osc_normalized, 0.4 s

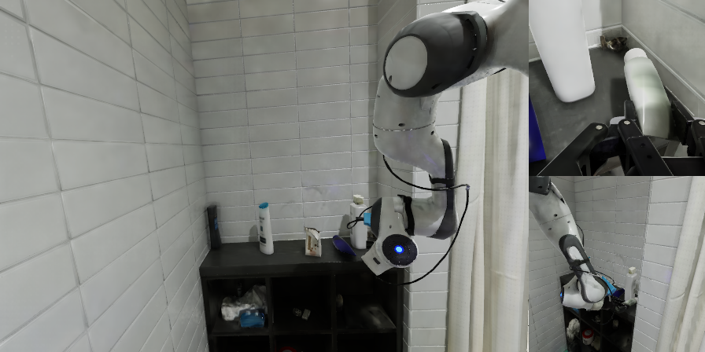R 549 -291 350, 56 -72 -40, -79 -61 -2, 38. Camera 80 420 740, 89 -44 -13, -45 -89 -7

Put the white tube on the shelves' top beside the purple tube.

[0.066, -0.057, -0.093, 0.003, -0.001, 0.007, 0.99]
